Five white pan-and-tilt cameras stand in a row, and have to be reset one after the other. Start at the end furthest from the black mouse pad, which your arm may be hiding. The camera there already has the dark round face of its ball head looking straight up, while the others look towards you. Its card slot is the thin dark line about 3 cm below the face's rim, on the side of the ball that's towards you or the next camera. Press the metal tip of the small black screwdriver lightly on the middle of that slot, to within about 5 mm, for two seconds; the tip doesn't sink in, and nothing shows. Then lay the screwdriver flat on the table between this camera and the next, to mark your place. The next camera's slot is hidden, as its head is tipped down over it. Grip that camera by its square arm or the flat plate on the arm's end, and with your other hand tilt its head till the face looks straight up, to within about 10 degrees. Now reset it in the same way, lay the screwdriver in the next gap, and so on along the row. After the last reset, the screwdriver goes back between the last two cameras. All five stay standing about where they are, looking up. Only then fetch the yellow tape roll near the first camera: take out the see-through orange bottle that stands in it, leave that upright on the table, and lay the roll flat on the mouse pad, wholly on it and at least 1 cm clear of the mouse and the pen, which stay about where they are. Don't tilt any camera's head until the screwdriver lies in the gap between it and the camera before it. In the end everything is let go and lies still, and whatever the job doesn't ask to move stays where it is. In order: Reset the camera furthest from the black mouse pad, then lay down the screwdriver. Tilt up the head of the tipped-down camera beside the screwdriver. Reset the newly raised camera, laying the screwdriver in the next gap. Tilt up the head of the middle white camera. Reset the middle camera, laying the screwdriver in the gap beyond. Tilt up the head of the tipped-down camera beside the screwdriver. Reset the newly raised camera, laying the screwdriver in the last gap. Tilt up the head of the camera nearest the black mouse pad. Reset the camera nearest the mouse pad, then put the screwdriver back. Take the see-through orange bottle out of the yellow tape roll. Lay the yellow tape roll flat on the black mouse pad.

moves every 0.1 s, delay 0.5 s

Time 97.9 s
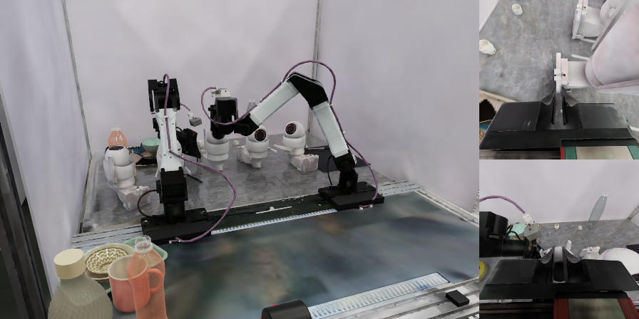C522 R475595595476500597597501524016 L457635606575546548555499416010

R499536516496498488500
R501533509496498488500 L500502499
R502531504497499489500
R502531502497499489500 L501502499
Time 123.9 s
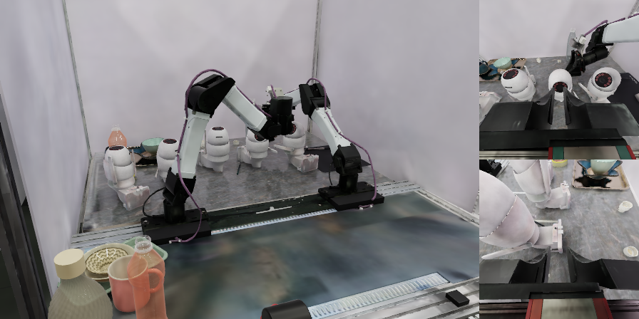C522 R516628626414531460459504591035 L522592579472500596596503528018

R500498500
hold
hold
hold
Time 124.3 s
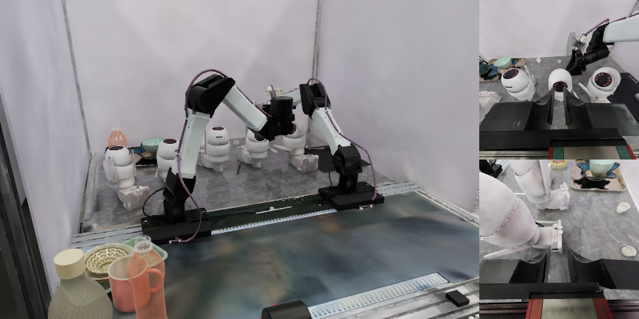C522 R516627626414531460459504591035 L522592579473500596596503527018

hold
hold
hold
hold
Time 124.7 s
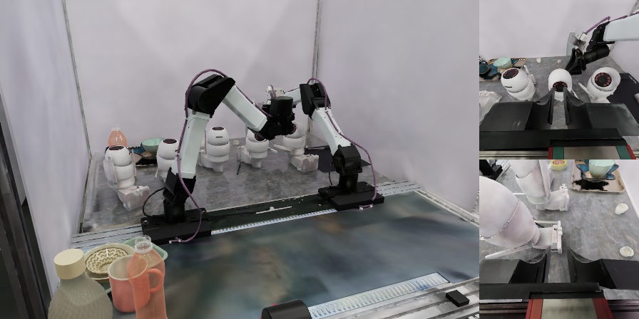C522 R516626626414531460459504591035 L522592579473500596596503527018

hold
hold
hold
R496508501503501501500 L499502515500501500500
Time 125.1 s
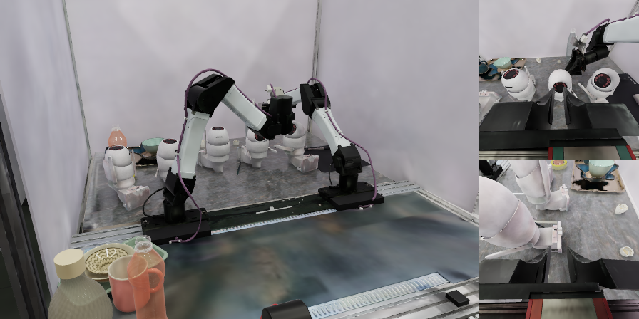C522 R516626626414531460459504591035 L522591579473500596596502527018

R492516501505501501500 L498503529500503501500
R492521499504501501500 L497505537500504501500
R492521498 L494511542499503502500
R491519496500500500500 L496518537498503504500
R492517493 L500521532497504504500
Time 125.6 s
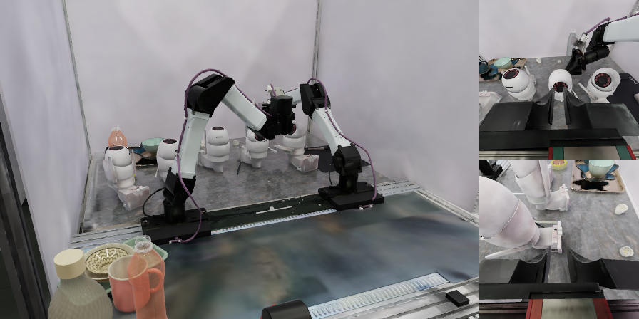C522 R516627626414531460459503591035 L522591579473500596596503527018

R495511494 L502520526497504504500
R497510494 L501517524497503504500
R499506495 L499517522498502503500
R499505495 L498517521498501503500
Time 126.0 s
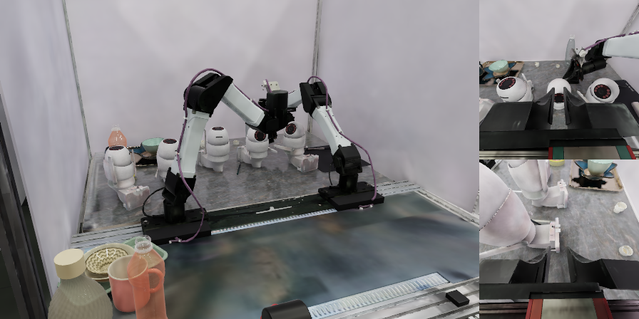C522 R515632626413532463460499592035 L520588589473499596596499527018

R499505494497500499481 L498519516498501503500
R500505494497500499481 L500517512498501503500
R499504495497500499487 L500516508498501503500
R499503496 L501515507498501503500
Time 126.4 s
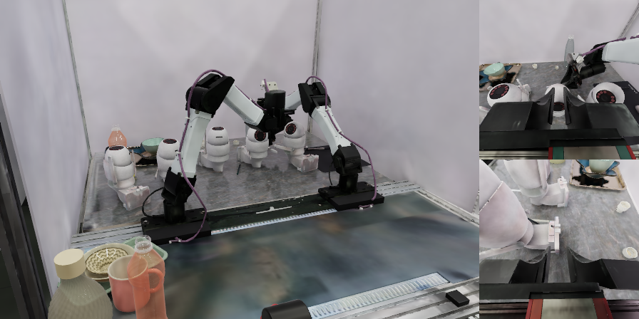C522 R514633626413532463460498592035 L519589595475499597597500525018

R499501498 L500515507498501503500
L500515507498501503500
R500499500500500500493 L500514506498501502500
R500499501500500500493 L499509505
